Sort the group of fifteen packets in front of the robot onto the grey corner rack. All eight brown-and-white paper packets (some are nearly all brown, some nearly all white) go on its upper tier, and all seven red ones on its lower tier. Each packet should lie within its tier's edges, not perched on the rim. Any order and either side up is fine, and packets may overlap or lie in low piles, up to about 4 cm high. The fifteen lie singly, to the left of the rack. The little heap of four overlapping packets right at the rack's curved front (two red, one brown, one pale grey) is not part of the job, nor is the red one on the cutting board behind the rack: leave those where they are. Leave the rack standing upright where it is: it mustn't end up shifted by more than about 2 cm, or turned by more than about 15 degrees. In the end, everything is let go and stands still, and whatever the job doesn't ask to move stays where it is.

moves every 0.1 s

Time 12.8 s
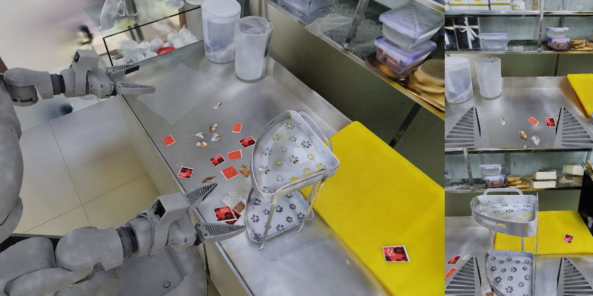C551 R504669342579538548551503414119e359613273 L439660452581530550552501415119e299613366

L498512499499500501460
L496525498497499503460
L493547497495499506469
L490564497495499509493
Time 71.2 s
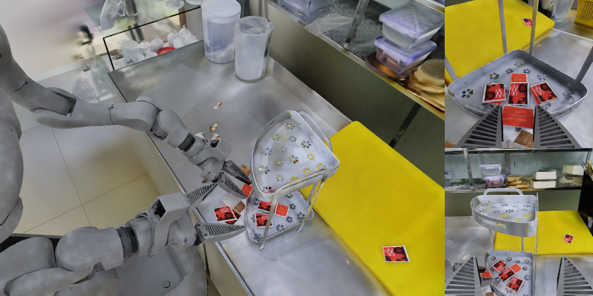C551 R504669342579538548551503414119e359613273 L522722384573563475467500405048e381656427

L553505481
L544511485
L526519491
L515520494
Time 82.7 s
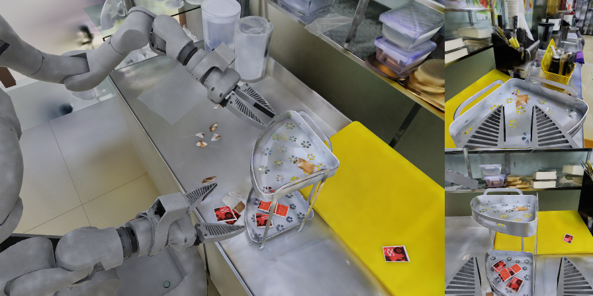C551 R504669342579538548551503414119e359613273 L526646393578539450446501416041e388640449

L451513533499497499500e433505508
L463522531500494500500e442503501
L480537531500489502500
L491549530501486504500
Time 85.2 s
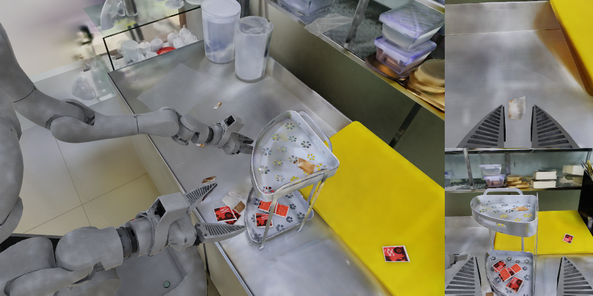C551 R504669342579538548551503414119e359613273 L531738445571563532541500409041e391658414

L499500502
hold
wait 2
L510506506
L521512511
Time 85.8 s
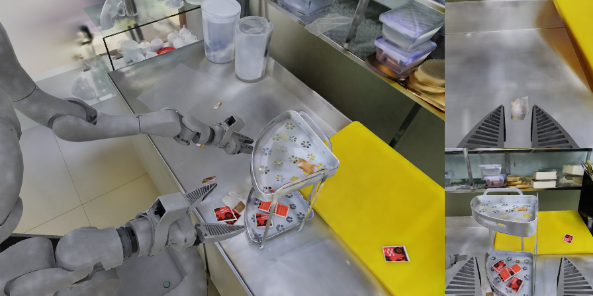C551 R504669342579538548551503414119e359613273 L532741447570563533542501409041e393657415

L520509508
L513505503
L506504499
L503502498
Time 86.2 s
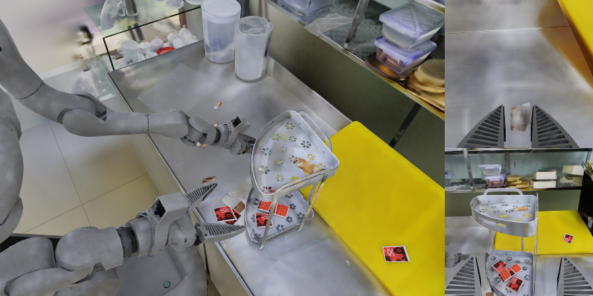C551 R504669342579538548551503414119e359613273 L536743449571563533542501409041e400654417

L502501498
L502501498
L502501498
L502500498
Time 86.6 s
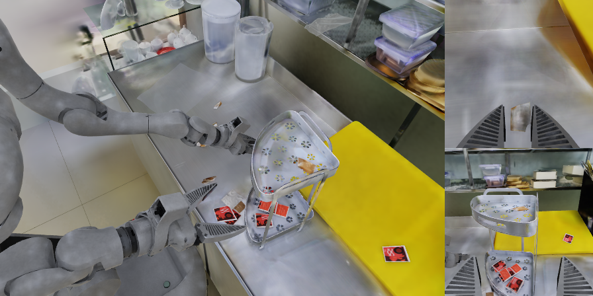C551 R504669342579538548551503414119e359613273 L536744449571563533542501409041e400654417

L501500498499501500495
L501501498499501500495
L501501499500500500492
L500501499500500500495
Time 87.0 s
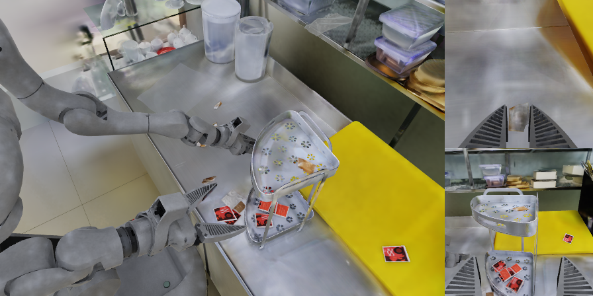C551 R504669342579538548551503414119e359613273 L537744449571563533541501409032e400654417

L501500499500500500485e501498505
L500501499500500500487e501498505
L500500501500500500489
L500500499500500500491
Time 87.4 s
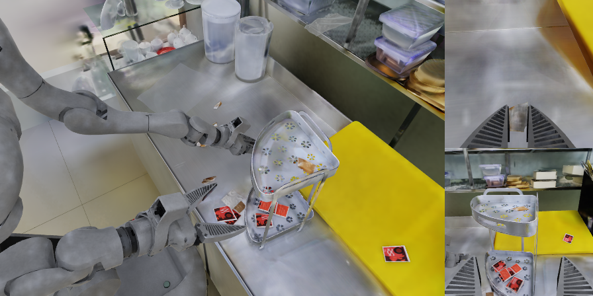C551 R504669342579538548551503414119e359613273 L537744449571562533541501409027e400654418

L500501499500500500492
L500501499500500500492
hold
hold
L498492499
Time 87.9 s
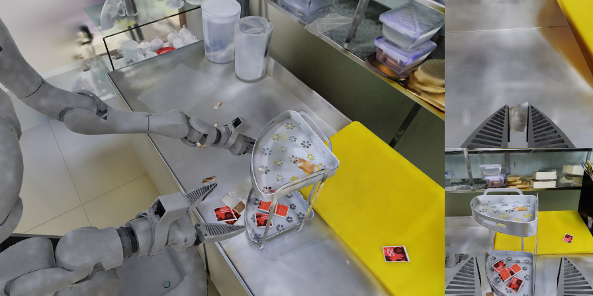C551 R504669342579538548551503414119e359613273 L537743448571562533541501409027e400654418

L497483498
L494477497
L492475497
L494486499
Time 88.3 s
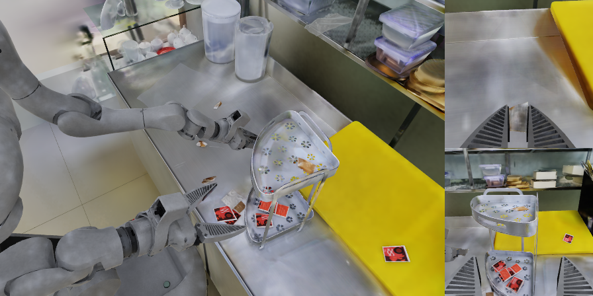C551 R504669342579538548551503414119e359613273 L536734447571562533541501409027e396656417

L496498501
L497502501
L498501502
L498501502
L498501501
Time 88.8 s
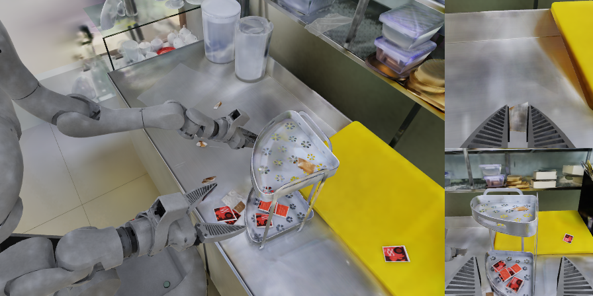C551 R504669342579538548551503414119e359613273 L535733447571562533541501409027e395656417

hold
hold
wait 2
L497491494500503499507
L495482489500506499500
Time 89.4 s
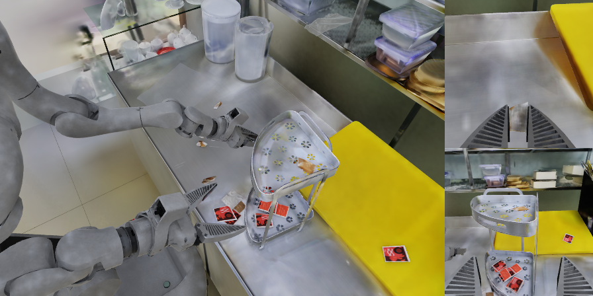C551 R504669342579538548551503414119e359613273 L534732447572562532541501409027e393657417

L489467476501512497500
L485454467502516496500
L480449464502518495500
L479448463501519495500
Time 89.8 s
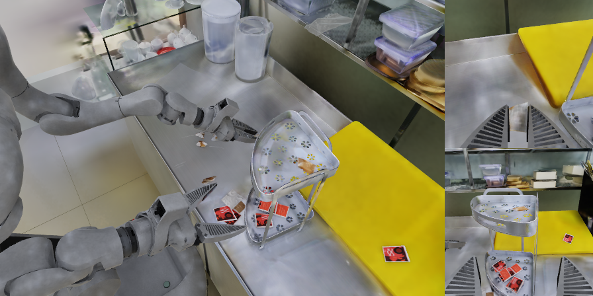C551 R504669342579538548551503414119e359613273 L529711435581556515518500402028e379658423

L478448463501519495500
L479447464501518495500
L480446466501518495500
L480445466501518495500
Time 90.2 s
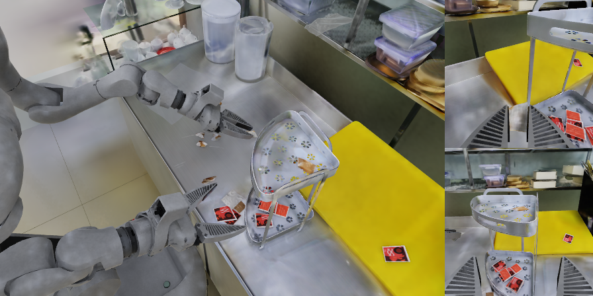C551 R504669342579538548551503414119e359613273 L521689420587549493492500400028e368655433

L480445467500518495500
L481445466500519494500
L482444467500519494500
L482443467499518494500e498484521
